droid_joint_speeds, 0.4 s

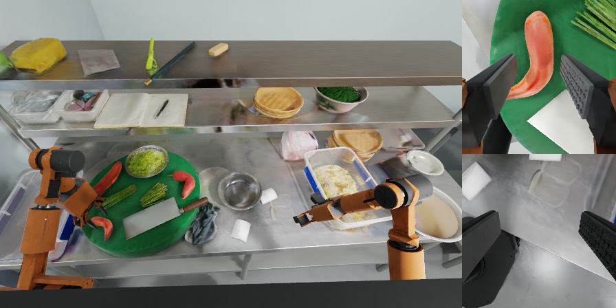R joints 114 -76 -93 -114 27 114 -12, 387 -269 178, 34 18 -92, 46 -89 0, 72. L joints -103 -90 95 -109 -1 122 -75, 412 437 117, 0 0 -100, 94 -35 0, 43. Torso joints 54. Base. Camera 58 1 853, 66 -4 -75, -3 -100 2

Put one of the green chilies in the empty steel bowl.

[0.00, 0.00, 0.00, 0.00, 0.00, 0.00, 0.00, 0.00, -0.13, 0.47, -0.25, 0.03, -0.49, 0.09, 0.67, 0.39, 0.000, 0.000, 0.000, -0.005]
